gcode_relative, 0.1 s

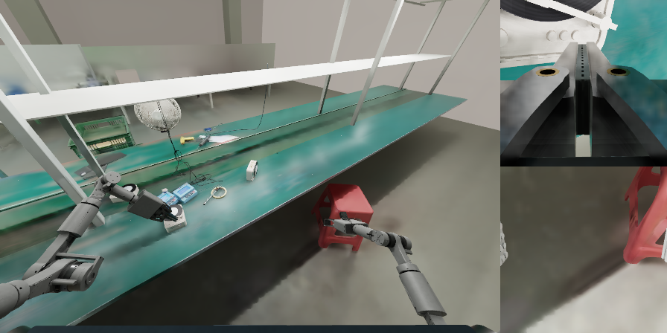R 590 -432 24, 72 1 -70, 1 -100 0, 81. L 560 370 78, 14 -55 -83, 53 -66 53, 0. Base. Camera 54 2 781, 79 0 -61, 0 -100 0

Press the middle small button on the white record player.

T2 G91 G1 X-0.9 Y-1.6 Z-4.7 A0.0 B0.2 C0.0 S0.0
